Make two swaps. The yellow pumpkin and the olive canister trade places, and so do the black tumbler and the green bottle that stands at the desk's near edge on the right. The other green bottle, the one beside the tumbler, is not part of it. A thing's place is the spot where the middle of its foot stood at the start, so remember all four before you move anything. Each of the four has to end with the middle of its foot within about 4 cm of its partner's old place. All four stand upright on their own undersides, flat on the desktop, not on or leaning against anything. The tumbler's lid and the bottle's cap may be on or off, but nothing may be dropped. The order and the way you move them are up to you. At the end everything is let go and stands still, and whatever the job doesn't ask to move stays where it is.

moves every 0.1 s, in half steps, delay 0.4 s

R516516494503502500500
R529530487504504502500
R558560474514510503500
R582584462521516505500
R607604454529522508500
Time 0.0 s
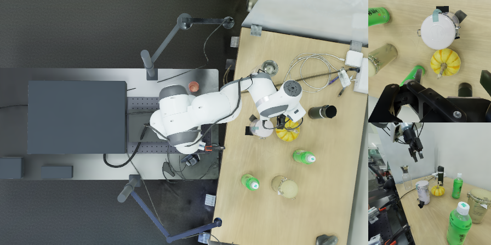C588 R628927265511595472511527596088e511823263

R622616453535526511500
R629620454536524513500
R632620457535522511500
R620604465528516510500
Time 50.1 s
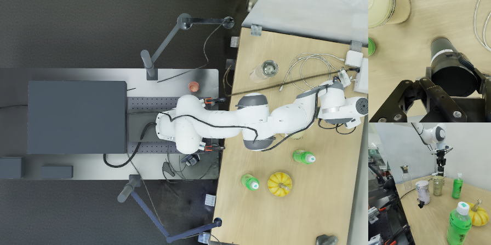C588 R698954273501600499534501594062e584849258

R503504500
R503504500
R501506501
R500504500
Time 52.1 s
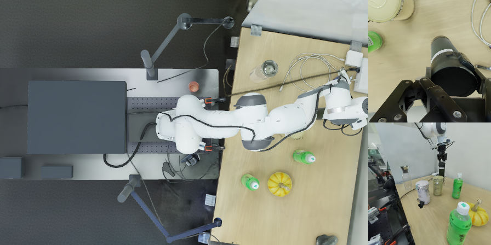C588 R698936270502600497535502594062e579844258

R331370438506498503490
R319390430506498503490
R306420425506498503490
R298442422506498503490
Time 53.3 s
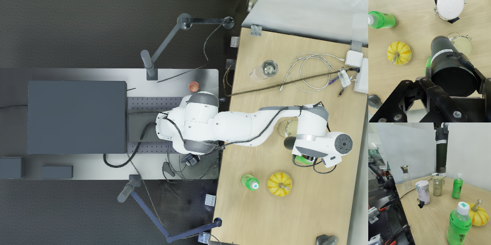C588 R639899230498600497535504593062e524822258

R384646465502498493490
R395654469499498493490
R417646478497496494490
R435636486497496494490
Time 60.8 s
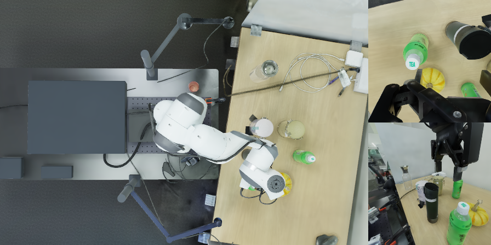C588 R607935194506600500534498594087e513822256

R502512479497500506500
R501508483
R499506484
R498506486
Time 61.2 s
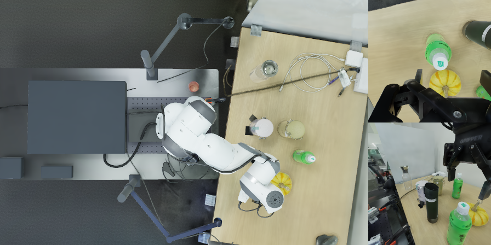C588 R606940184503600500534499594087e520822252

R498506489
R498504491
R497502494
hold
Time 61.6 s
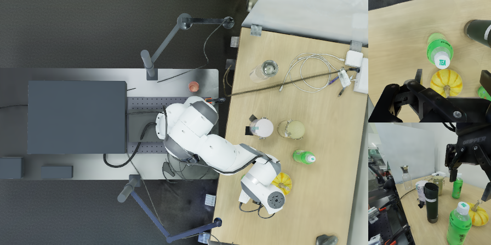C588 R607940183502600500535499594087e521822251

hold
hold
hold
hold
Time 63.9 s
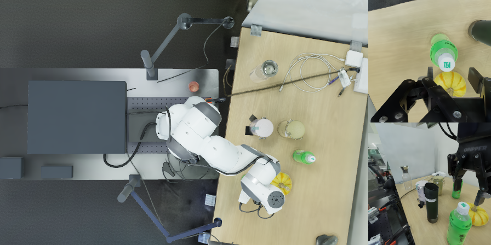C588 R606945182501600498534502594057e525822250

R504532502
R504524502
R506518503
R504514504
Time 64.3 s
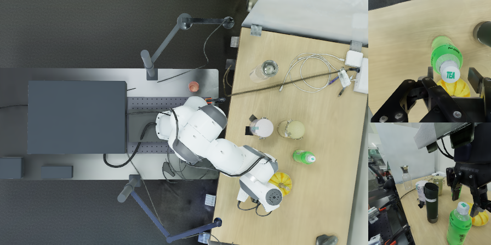C588 R606953182500600497534503594057e530822248

R504512504
R504512504504500496460
R504512504504500496460
R503512503503498497460
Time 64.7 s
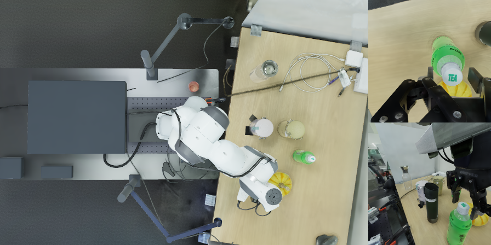C588 R606954182500600497534503594057e531822247

R501510501503498500460
R500506500501498501467
R500506500501500501467
R500506500501500501467
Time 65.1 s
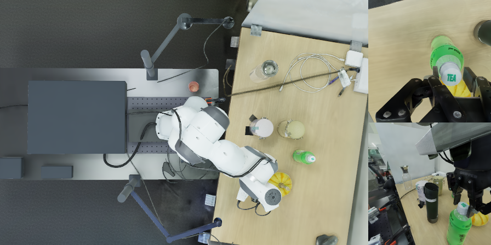C588 R606955182501600498535501594033e531822247

R500506500
R500506500
R500506500
R500506500
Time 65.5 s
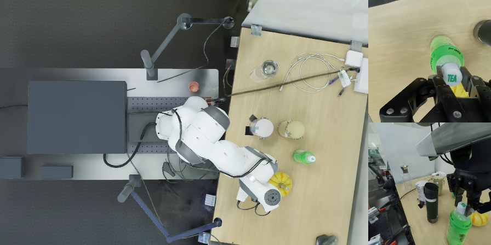C588 R606955182501600498534501594032e531823247

R500506500
R500506500
R500506500
R500506500
R500506500
R500506500
R500506500
R500506500
R500480503
R500454503
R511406515
R523360528
R543326547
R554312562
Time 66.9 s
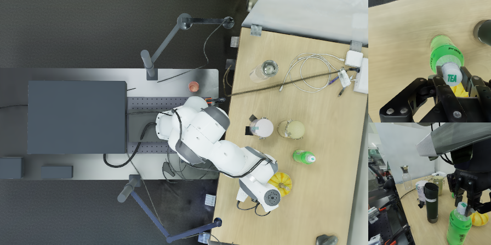C588 R606955182501600499534501594032e530822247

R565318576
R569332584496502504490
R578350588496504504490
R585364593496506504490
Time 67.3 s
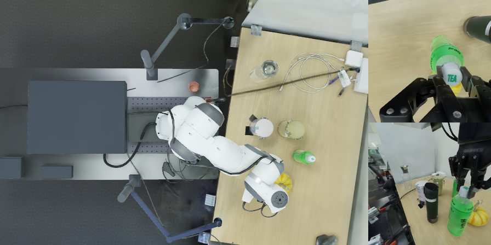C588 R613937187502600501533498594032e525822251

R596384599497506506490
R605396605498506504490
R616416608500506506490
R623430610498508507490
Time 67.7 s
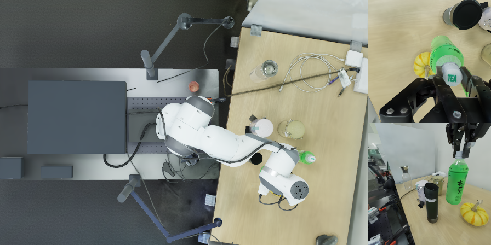C588 R627915200503600500532499595032e521821255

R630450612498508507490
R633462612498508507490
R634478613500508506490
R634488613500508506490
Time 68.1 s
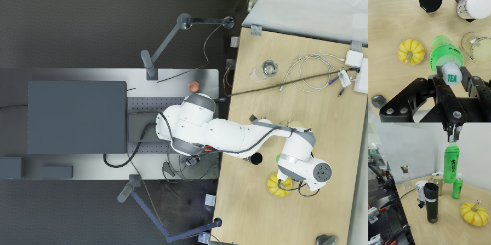C588 R646902220504600499531500595032e529822255

R633506612500508506490
R631518610498508507490
R623542604497508506490
R618558596494506505490
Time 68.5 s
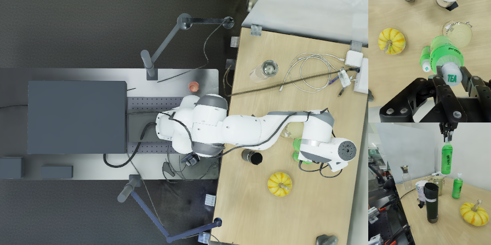C588 R665902240504600500531499595032e544825255

R607582584493506504490
R603596574491506502490
R592614562492508500490
R583626552492508500490
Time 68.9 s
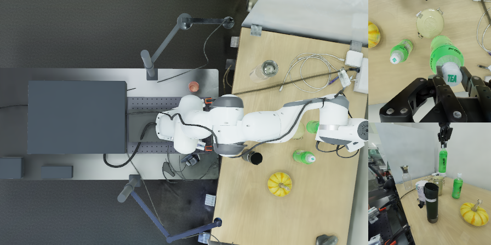C588 R682911259501600502531497595032e561832255

R565622535492508497490
R553612522492506497490
R537580507493506495490
R527550497493506495490
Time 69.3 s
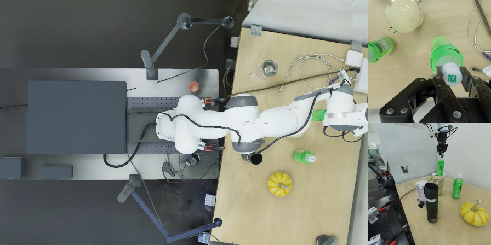C588 R692930270499600502532498595032e574840257

R522522491493506495490
R516504488492504497490
R513494488492504497490
R513490488492504494490
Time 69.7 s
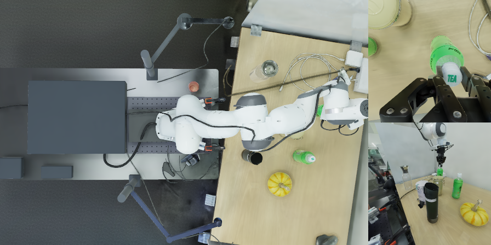C588 R697950274499600502532498595032e582848258

R515484489492504494490
R512480489493504495490
R509478489492506497490
R509476489492506497490
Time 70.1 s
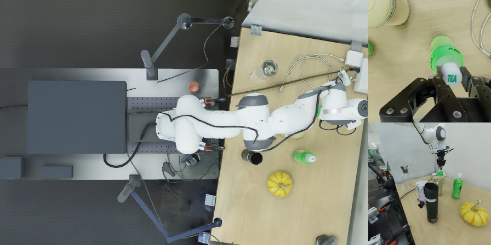C588 R698954274499600502532498595032e584850258

R509476489492504497490
R509476489492504497490
R507478493494504497490
R503482497
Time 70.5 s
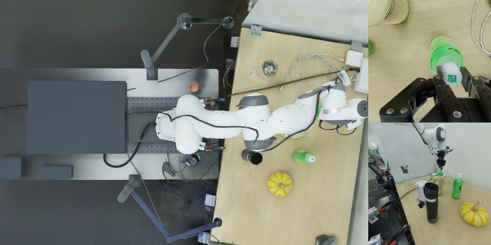C588 R698954274499600502532498595032e585850258

R497488497
R493492498
R492496497
R490498498
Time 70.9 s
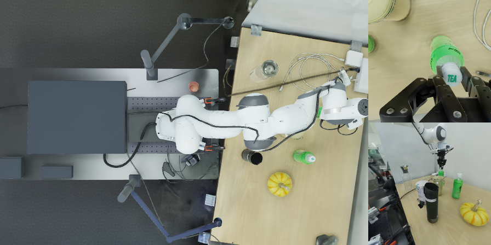C588 R700952273501600499534500594032e584850258

R492498497
R493500498
R494500500
R496500498
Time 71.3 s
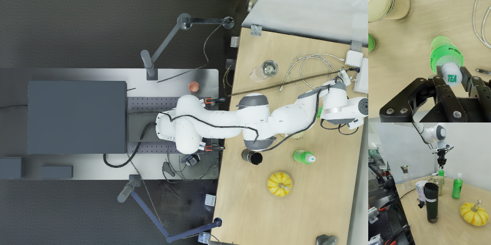C588 R700952273502600499534501594032e584850258

hold
hold
hold
hold
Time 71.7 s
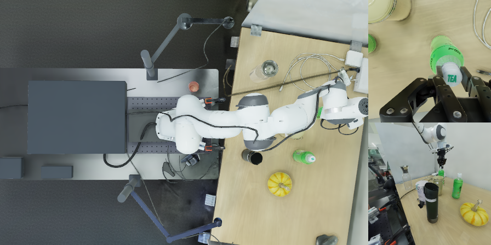C588 R699951273501600499534501594032e584850258

hold
hold
hold
hold
R506506500
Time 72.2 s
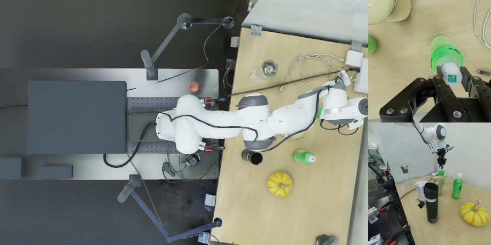C588 R699951272501600499534501594032e584850258

R508510500500500497490
R508514500
R510518502
R511520500
R511520500
R511520500
R511518500
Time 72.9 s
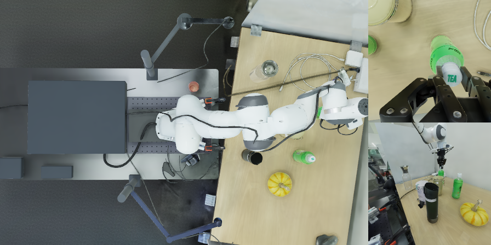C588 R698952273500600499534501594032e584850258

R511514500500500497490
R513512499
R513510499500500497525
R513510499500500497525
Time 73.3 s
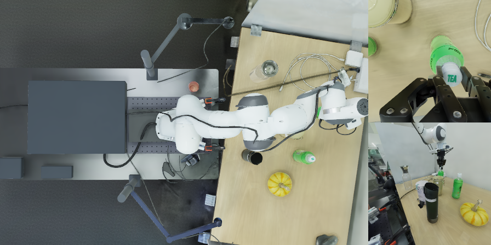C588 R697954273500600499534501594032e584850258

R513510499500500497525
R513510499500500497517
R511510500499500499507
R508508500
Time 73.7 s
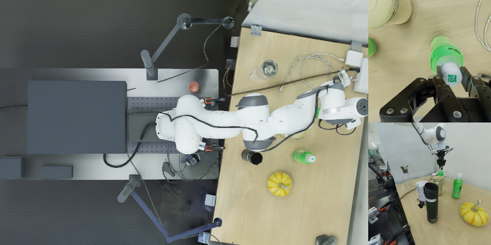C588 R697954273500600499534501594045e584850258

R508504500
R508500500
R507496502
R506496500
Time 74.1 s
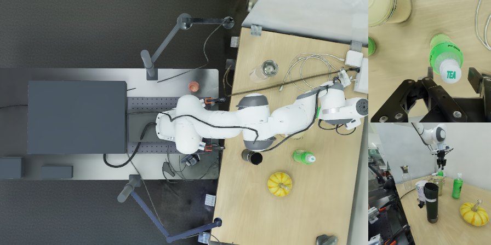C588 R698955272501600499534501594057e584850258

hold
hold
hold
hold
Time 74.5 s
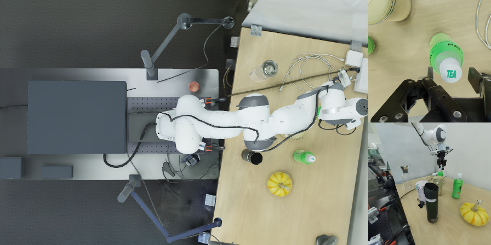C588 R699955272501600499534501594057e585851258

R496500501
R496500498
R496498498
R497498497
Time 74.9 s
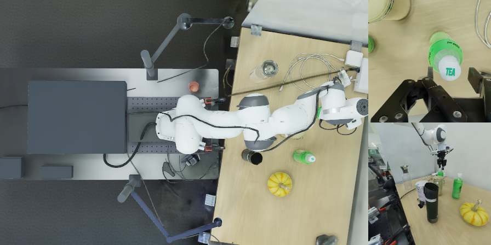C588 R699955273501600499534501594057e585851258

R497498497
hold
hold
hold
